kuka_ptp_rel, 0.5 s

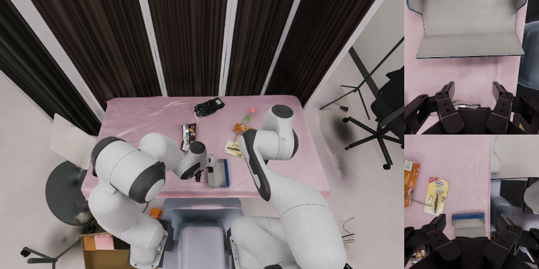R joints -1 -41 -1 -153 -1 112 44, 327 -258 309, 0 0 -100, -100 -1 0, 85. L joints -21 7 -13 -157 8 165 0, 323 24 43, 1 0 -100, -100 -6 -1, 63. Camera -91 -20 1162, 51 3 -86, 5 -100 0

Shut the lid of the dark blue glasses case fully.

L: PTP_REL {A1 -4.28, A2 0.48, A3 -1.55, A4 5.88, A5 -1.50, A6 -5.47, A7 -4.12}
L: GRIP(62.4)
